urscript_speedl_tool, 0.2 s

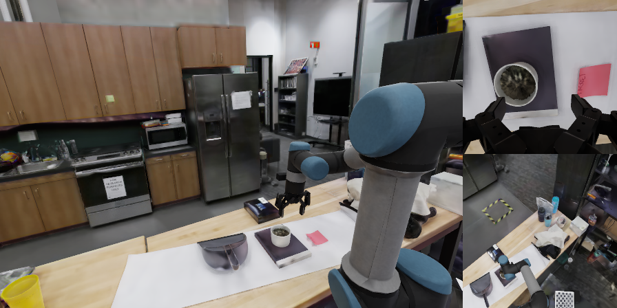R 215 529 807, -10 99 -3, 96 10 26, 85. Camera 677, -2 30 95, 100 6 0

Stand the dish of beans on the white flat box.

speedl(in_tool([-0.012, 0.082, -0.228, 0.00, 0.00, 0.00]), a=5)
rq_move(0)
